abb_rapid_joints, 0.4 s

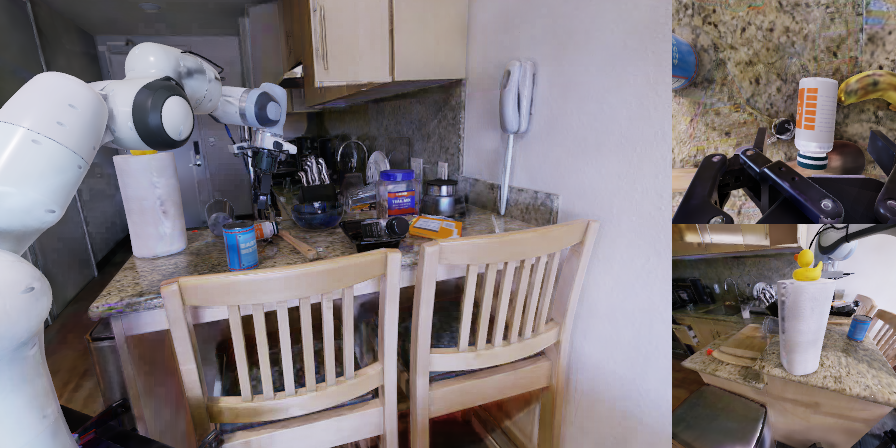R joints -4 40 10 -60 4 88 49, 689 77 108, -20 16 -97, 71 71 -3, 88. Camera -165 -552 330, 88 39 -27, 39 -92 -6
MoveAbsJ [-3.6,39.7,10.2,-59.8,3.8,88.4,48.9], vmax, fine, tool0;
g_MoveTo 88.4;

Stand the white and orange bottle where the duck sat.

MoveAbsJ [-4.8,41.6,10.2,-58.6,6.1,90.0,50.4], vmax, fine, tool0;
g_MoveTo 88.0;
